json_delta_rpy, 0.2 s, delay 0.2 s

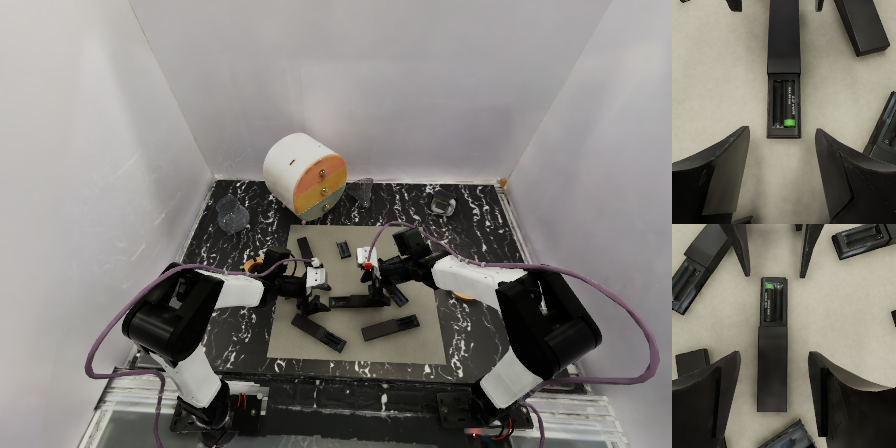R 278 -49 78, 0 84 -54, 100 1 2, 60. L 272 53 38, 2 -91 -42, -100 -2 -1, 56. Camera -81 8 817, 62 2 -78, -1 -100 -3

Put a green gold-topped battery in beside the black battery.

{"right": {"position": {"x": 1.1, "y": -18.4, "z": 1.8}, "rotation": {"roll": -5.1, "pitch": 0.3, "yaw": 0.0}, "grip": 0.61}, "left": {"position": {"x": 0.0, "y": -0.3, "z": -1.6}, "grip": 0.64}}
